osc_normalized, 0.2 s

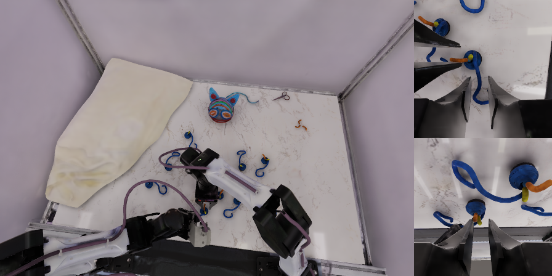R 190 -26 48, -15 -2 -99, -2 -100 2, 20. L 144 9 44, 27 -72 -64, -93 -1 -38, 22. Camera 54 -30 864, 44 2 -90, 6 -100 1

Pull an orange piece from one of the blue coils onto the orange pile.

[0.003, -0.002, -0.021, 0.000, 0.000, 0.000, 0.54, 0.008, -0.003, -0.018, 0.000, 0.000, 0.000, 0.50]
